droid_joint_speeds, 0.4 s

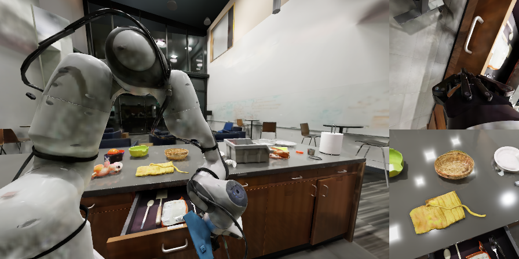R joints -36 20 -5 -145 60 143 -66, 338 -209 -78, 26 41 -87, 45 75 49, 0. Camera -83 -387 436, 89 44 -13, 44 -90 -1

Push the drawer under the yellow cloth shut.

[0.06, 0.03, 0.09, 0.05, 0.08, 0.00, 0.06, 1.00]
